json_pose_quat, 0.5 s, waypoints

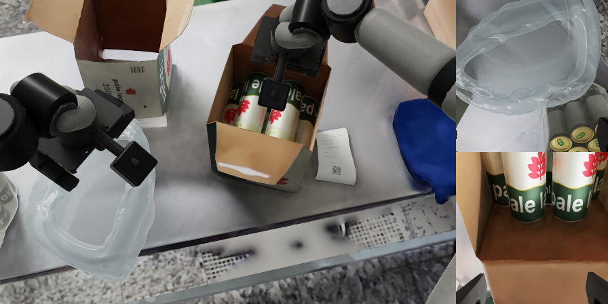R 513 -178 314, 22 -12 -97, 49 87 0, 63. L 371 152 388, 4 3 -100, -69 73 0, 89. Camera -8 40 1100, 43 -10 -90, -22 -98 0
{"right": {"position": [0.513, -0.178, 0.314], "rotation": [0.121, 0.252, 0.960, -0.031], "gripper": 0.063}, "left": {"position": [0.371, 0.152, 0.388], "rotation": [0.024, -0.369, 0.929, 0.008], "gripper": 0.089}}

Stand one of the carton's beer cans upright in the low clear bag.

{"right": {"position": [0.543, -0.205, 0.229], "rotation": [0.120, 0.242, 0.962, -0.032], "gripper": 0.059}, "left": {"position": [0.378, 0.127, 0.399], "rotation": [0.025, -0.422, 0.899, -0.114]}}
